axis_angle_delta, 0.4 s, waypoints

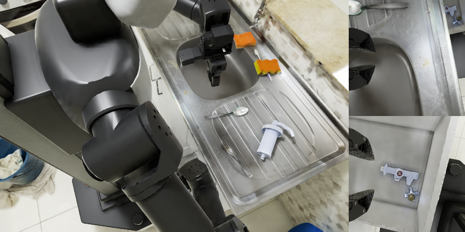R 135 -200 -241, -5 15 -99, -20 97 15, 57. L 391 64 59, 7 1 -100, 20 98 2, 22. Camera 23 -383 819, 19 43 -89, 91 -40 0

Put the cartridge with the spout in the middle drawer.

right position: 1.0 0.5 15.2; rotation: 0.18 -0.12 0.98 10.7; gripper: 6.5
left position: -1.9 14.6 2.4; rotation: 0.63 0.77 0.03 4.8; gripper: 2.3
